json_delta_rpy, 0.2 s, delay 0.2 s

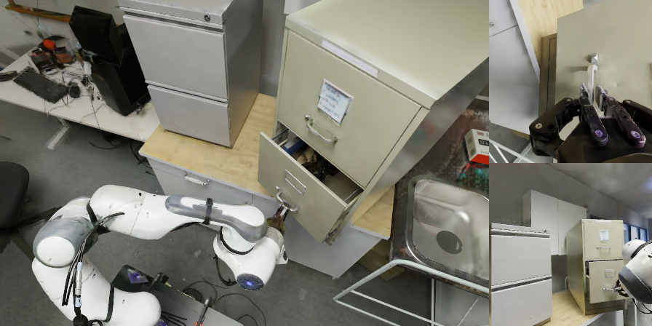R 561 -281 222, 90 2 -43, 42 -20 88, 12. Camera 98 -350 1105, 52 25 -81, 43 -90 -1

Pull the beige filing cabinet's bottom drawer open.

{"arm": {"position": {"x": -18.3, "y": 8.8, "z": 0.3}, "rotation": {"roll": 1.2, "pitch": 1.1, "yaw": 0.9}, "grip": 0.01}}
